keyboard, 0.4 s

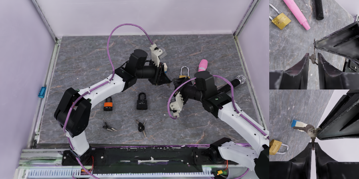R 154 796 461, -69 53 49, -43 -85 31, 5. L 124 788 473, 90 37 22, 38 -46 -80, 14. Camera 979, -3 88 47, 100 3 0

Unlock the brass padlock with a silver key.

R> r1 x5 L> d4 f1 w1 x1
